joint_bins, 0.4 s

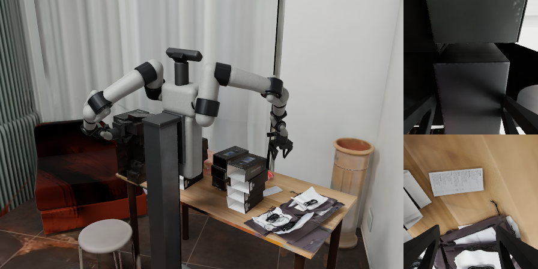R joints -72 39 -92 -74 44 36 -32, 457 -233 203, 6 9 -99, 88 -47 1, 59. L joints -119 161 -131 -86 101 49 -62, 23 404 329, 100 -7 0, 0 0 100, 66. Camera -1144 -1067 969, 72 61 -34, 65 -76 0

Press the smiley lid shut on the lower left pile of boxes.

128 128 128 128 128 128 128 170 151 131 144 123 117 134 113 152
